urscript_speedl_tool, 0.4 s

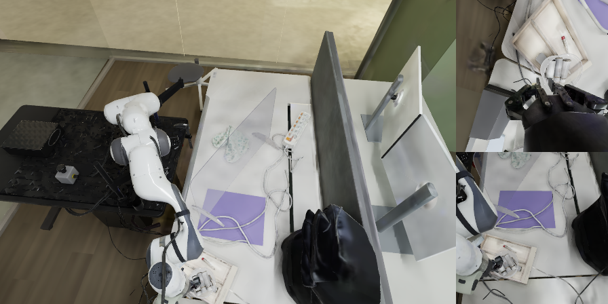R -159 1146 142, 11 99 1, 92 -10 37, 28. Camera 1266, 0 81 58, 100 0 0

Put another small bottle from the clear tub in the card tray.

speedl(in_tool([0.011, 0.105, 0.007, 0.20, 0.00, -0.08]), a=5)
rq_move(172)
